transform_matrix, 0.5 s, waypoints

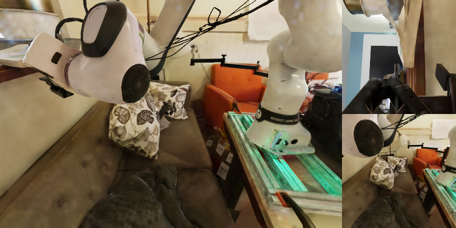R 736 138 0, 94 -35 -1, -2 -2 -100, 56. Camera 329 484 78, 10 -86 -50, -99 -12 0
matrix: -0.351 -0.017 0.936 0.736 -0.936 -0.019 -0.352 0.138 0.023 -1.000 -0.009 0.000; gripper: 0.056

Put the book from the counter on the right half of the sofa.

matrix: -0.351 -0.016 0.936 0.826 -0.936 -0.019 -0.351 0.109 0.024 -1.000 -0.009 0.003; gripper: 0.050
